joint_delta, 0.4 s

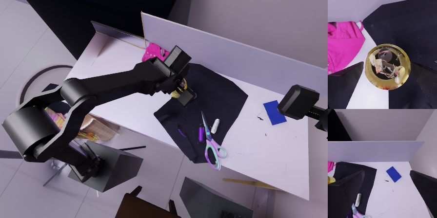R joints -1 71 74 -45 0 0, 353 -256 278, 74 -1 -67, -1 -100 0, 86. L joints -25 102 63 -22 0 0, 381 76 58, 44 -20 -87, -41 -91 0, 86. Camera 99 20 627, 30 11 -95, 37 -93 0

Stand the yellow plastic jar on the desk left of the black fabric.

R500500500500500500501 L500519487533501500499
